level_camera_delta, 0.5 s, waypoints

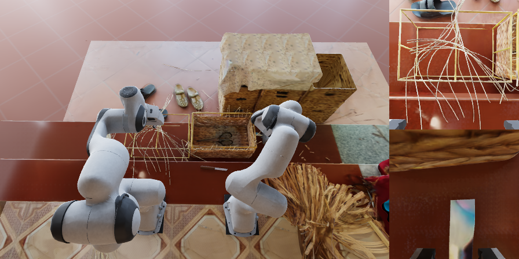R 469 1364 679, -19 98 2, 13 0 99, 35. L -252 938 513, 2 100 1, 100 -2 0, 78. Camera 1385, -1 88 47, 100 1 0

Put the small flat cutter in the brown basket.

R502516505500500500501
